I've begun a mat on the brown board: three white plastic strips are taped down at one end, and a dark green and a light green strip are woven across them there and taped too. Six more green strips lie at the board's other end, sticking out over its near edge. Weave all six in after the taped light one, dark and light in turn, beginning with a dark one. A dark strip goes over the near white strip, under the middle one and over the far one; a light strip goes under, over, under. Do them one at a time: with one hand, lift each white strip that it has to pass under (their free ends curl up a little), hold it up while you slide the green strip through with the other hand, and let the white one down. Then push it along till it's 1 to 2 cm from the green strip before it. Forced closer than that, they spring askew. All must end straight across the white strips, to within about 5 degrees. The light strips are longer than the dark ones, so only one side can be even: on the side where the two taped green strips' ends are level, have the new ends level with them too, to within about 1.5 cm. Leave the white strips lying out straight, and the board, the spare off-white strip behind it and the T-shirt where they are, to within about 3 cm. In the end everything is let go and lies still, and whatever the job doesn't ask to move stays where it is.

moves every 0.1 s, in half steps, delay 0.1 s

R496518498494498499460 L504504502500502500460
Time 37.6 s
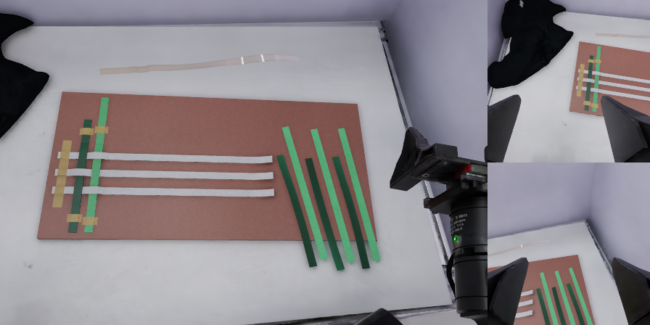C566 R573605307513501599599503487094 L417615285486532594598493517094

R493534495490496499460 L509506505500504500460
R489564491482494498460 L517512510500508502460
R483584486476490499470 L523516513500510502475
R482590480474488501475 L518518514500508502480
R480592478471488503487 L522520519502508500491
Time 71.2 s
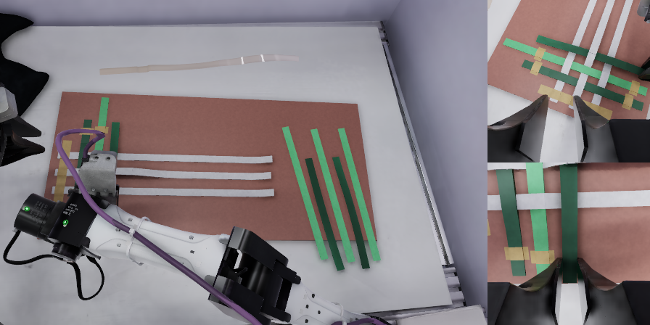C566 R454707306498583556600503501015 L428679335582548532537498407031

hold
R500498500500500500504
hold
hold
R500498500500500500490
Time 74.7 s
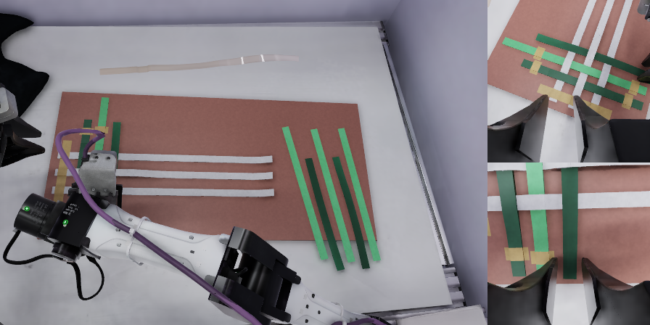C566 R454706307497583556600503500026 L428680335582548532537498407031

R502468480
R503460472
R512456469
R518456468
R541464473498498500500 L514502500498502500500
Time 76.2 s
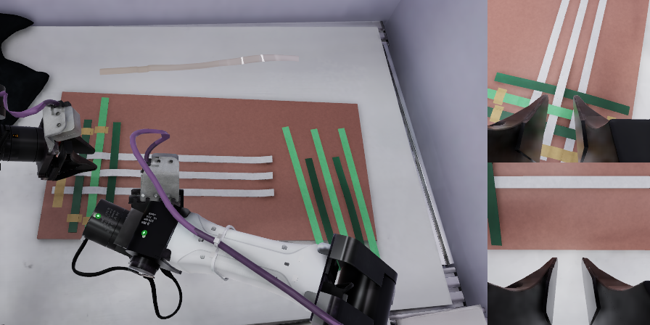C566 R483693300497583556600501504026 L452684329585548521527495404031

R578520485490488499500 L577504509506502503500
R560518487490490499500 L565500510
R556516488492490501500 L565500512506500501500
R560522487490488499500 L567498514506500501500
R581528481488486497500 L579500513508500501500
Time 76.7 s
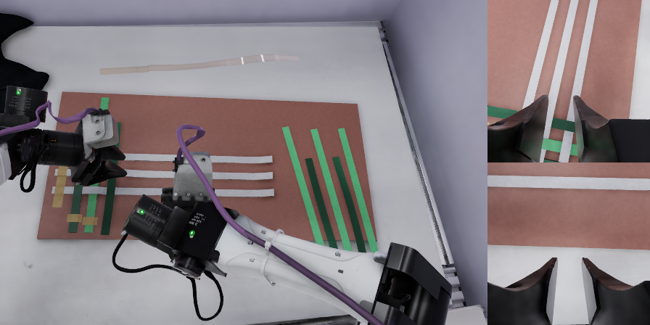C566 R496691300495583555600502506026 L465686328585550517522494403031

R564522485488488497500 L567498512508502501500
R560522487490488499500 L567502512506500501500
R560526485490486499500 L569504516506498501500
R581538481488486497500 L581510513504500500500
R564532485488488497500 L569512512
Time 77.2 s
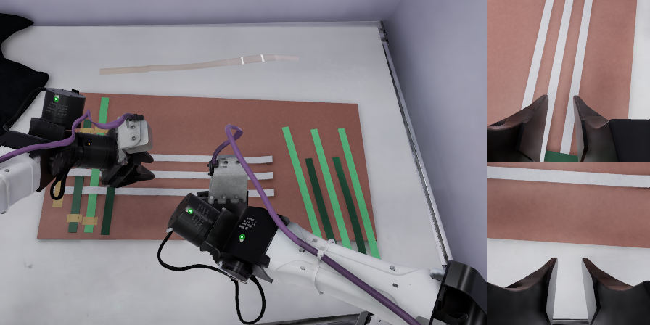C566 R511691299494584554600501509026 L479686326586550514518497402031

R560528487490488499500 L571518512502500500500
R558532487490486499500 L572516518502500500500
R579542481486486496500 L586512520504500500500
R562536483488486497500 L574506521
R558532485488484499500 L580498525508500499500
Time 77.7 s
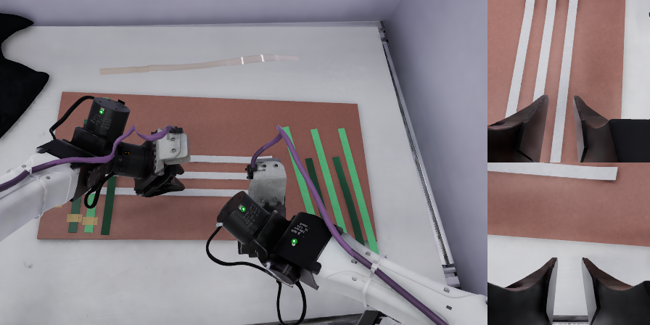C566 R527692298494585552599501510026 L494690322585552507512494401031

R558536483488482499500 L581494529510500497500
R573542480486482496500 L595496531510500497500
R558536483488484499500 L579498527508500497500
R552534482488482499500 L582500523508500497500
R557538480486480498500 L584498526508500497500
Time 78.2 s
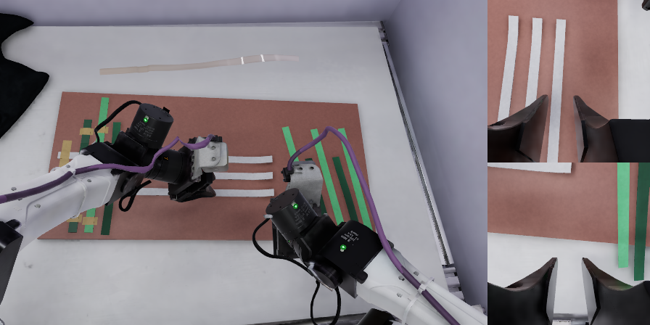C566 R541693298493585552599501512026 L508692320585553503507494400031

R571542478484482496500 L598500527509500495500
R552536482486484498500 L580498525509500495500
R545540479486480498500 L582504522509500495500
R543548477484478498500 L580508525508498497500
R545552475484480498500 L581506531509498495500
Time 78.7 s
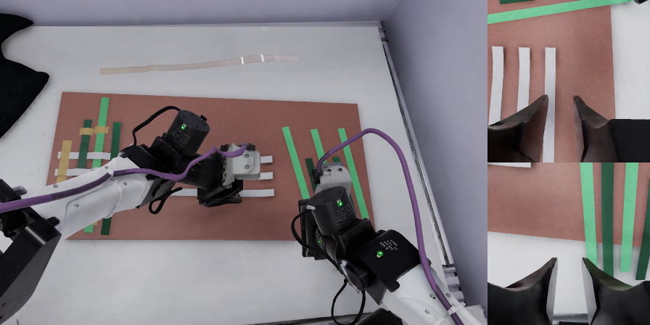C566 R553695297493586551599500515026 L521695319585553499503494400031

R535550480486482500500 L577514529509498495500
R516548484488480503500 L568516522507498495500
R504550484487480505500 L560516525509496495500
R495542489489482505500 L543506529509494493500
R489536493493486505500 L537504528509494493500
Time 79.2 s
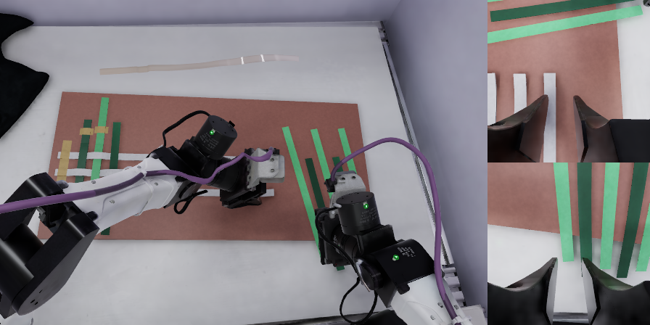C566 R562700295494588547598498517026 L531700319584554498501494400031

R484532496495486507500 L533502530509494493500
R485534494493490507500 L535504530509496493500
R485532494493490507500 L533506528509496493500
R485528494493492507500 L531506526509496493500
R487528492493492505500 L529506526509496493500
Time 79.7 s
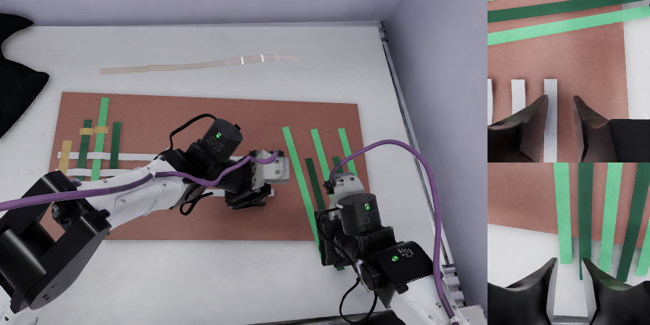C566 R562701295492588547598498520026 L533703320584555498502494400031

R487528492491492505500 L527504525509496491500
R487528492491492505500 L525504525509496493500
R487528492491492505500 L523502525509496493500
R489524493493494505500 L522500523509496493500
R491514495495496506500 L522498523509496493500
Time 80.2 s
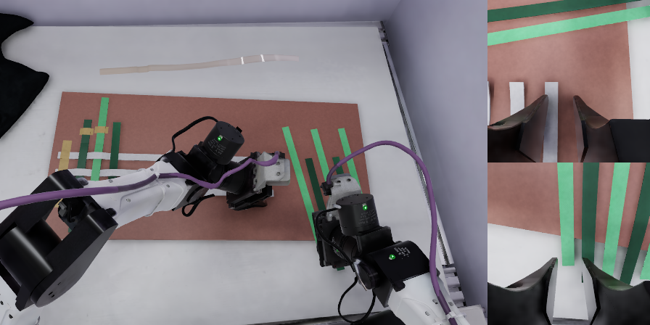C566 R562704295491589545598499522026 L534704320584554499502494400031

R494504499 L520498522509496493500
R496500502 L520500520507496495500
L518500518507496495500
L516500516504498496500
L513494514504498496500
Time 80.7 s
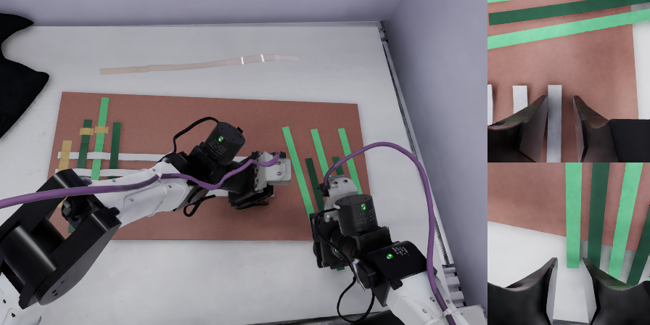C566 R560705295488589544597502524026 L535705321585553500503496400031

L509494509
L504496504
L502496502
hold
hold
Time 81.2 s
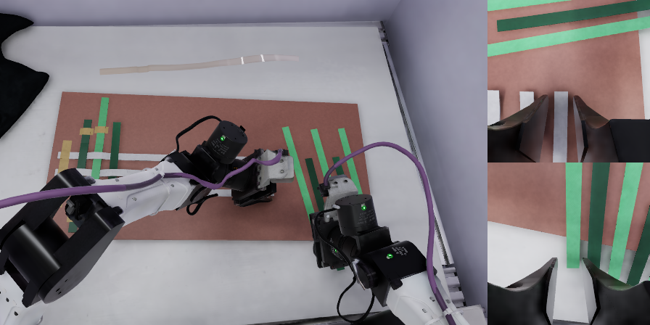C566 R560705295488589544597502524026 L537704323585552502504497400031

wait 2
R502506498
R502512496
R502510496
R500504502
R499498508
R497496510
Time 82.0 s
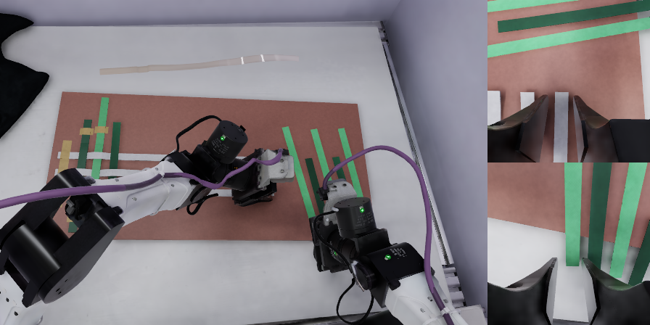C566 R561707293488590542597502524026 L537704323586552502504498400031

R497496508
R497496508
R499496508
R499496506
R500498504
hold
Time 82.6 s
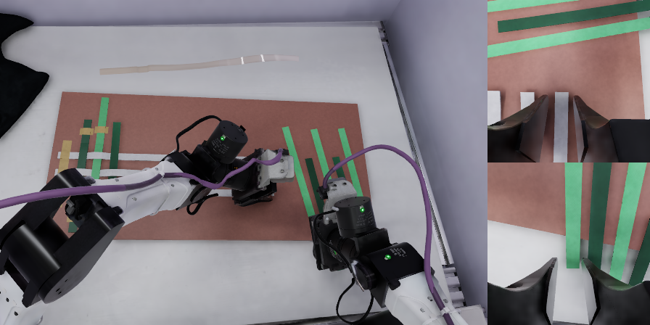C566 R561706294488589543597502524026 L537704323586552502504498400031

hold
hold
hold
R500504500 L498500498500500500476
R500508500 L498500498500500500476
R500516500 L498500498500500500483
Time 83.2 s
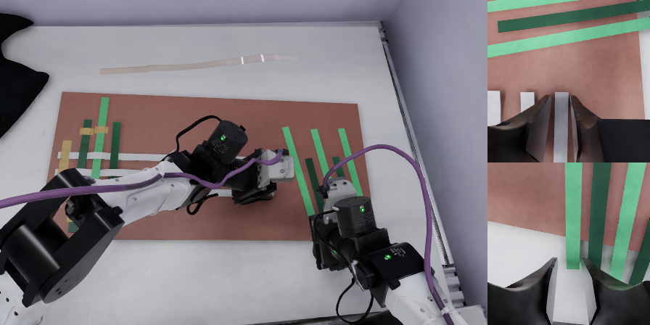C566 R561706294488589544597502524026 L537704323586552502504498400019

R502526498 L500500498500500500495
R502528498 L498500498500500500495
R500522500 L498500498500500500495
R500512504 L498494500501500494490
R498504504 L498490500499500488490
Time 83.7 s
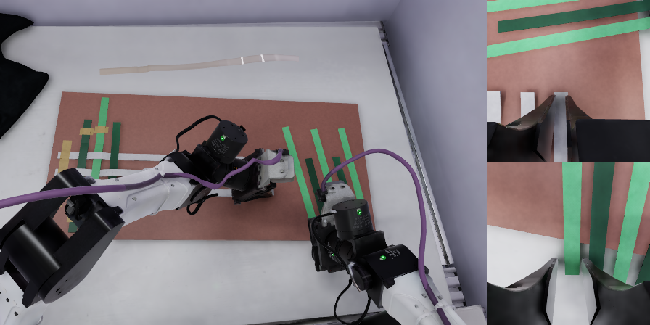C566 R561710294488590543597502523026 L537704323586552502504498400014

R500502502502500500483 L496478502501500476504
R500502500500500498483 L496466498500502464500
R500504498500500498488 L494452497501502456490
R500504498498500500495 L492438497502502452490
R502504498498500498495 L488426497502502448490
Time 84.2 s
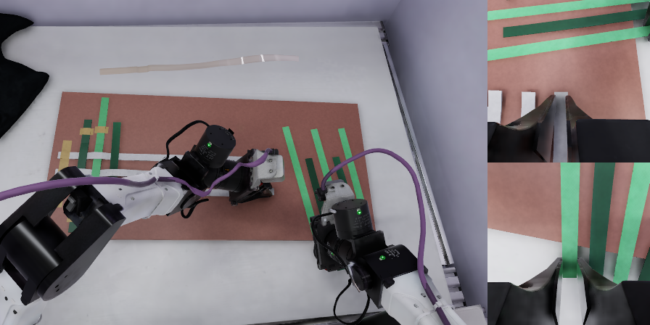C566 R561710294488589544597502523015 L536703323592540503504497400014

R502502496498500498495 L484420496502502446504
R500496496498500498504 L486420496502504450490
R504488496 L493422495503506456495
R504480496 L498440496506506468495
R506472497 L496462498504504480495
